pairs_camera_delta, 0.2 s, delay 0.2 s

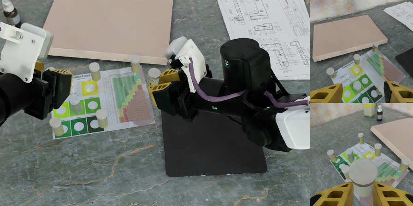R 4 -30 709, -84 -16 53, 48 -67 56, 19. L -172 -52 646, 36 -39 85, 91 35 -23, 43. Camera 711, 1 -55 -83

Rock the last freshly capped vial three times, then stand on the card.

R: position x=-8 y=+25 z=+49 rotation rx=+0.2 ry=+3.3 rz=-5.2 grip=-19 | L: position x=+0 y=+0 z=+0 grip=-1
